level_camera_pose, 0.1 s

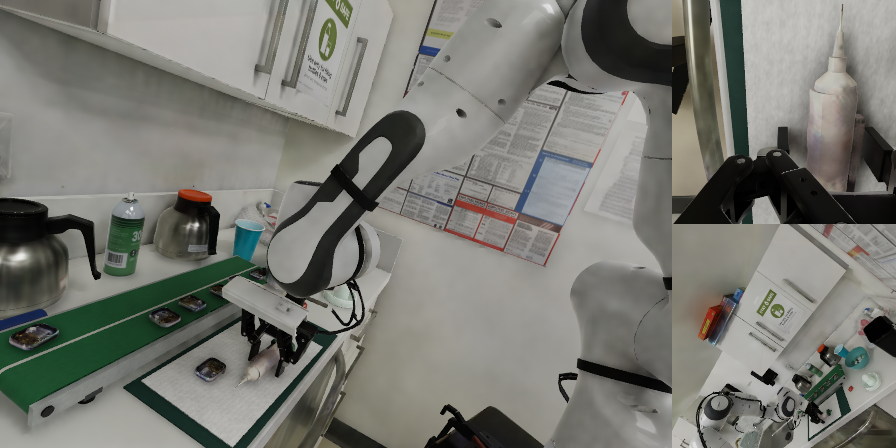R -8 416 528, 2 100 1, -92 1 39, 56. Camera 432, 7 23 97, 96 -29 0
R498604382502600501408501539056

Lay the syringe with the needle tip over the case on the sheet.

R497605382500600500408500540015
